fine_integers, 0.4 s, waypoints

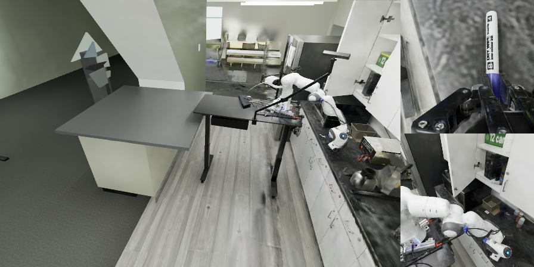R 554 -265 16, 13 50 -86, 97 -25 -1, 17. Camera -323 -2318 1355, -24 81 -54, 96 28 0
55410,-26453,1567,-21740,-16743,-5972,1743

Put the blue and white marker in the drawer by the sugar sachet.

55427,-26535,2243,-21853,-16856,-5891,0
